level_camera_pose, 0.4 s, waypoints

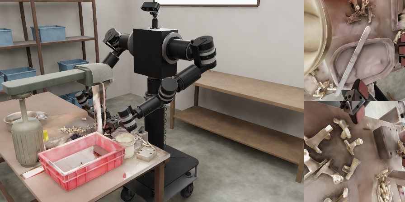R -341 899 1907, 97 23 1, -8 39 -92, 117, tips -37 84 168, 62 208 225, 56 233 198, 54 251 166. L -187 842 1675, 50 30 81, 77 -59 -25, 117, tips -32 -92 165, 51 -216 210, 41 -239 183, 40 -256 150. Base. Camera 924, 0 34 94, 100 0 0
R415725727597523501492539408117t500500500i500500500m500500500r500500500 L453710669550530581577441475117t500500500i500500500m500500500r500500500 B500500500

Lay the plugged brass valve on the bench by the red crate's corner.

R415725726597523501492539408117t500500499i499500500m501500500r499500500 L453711668550530581577441475117t500500501
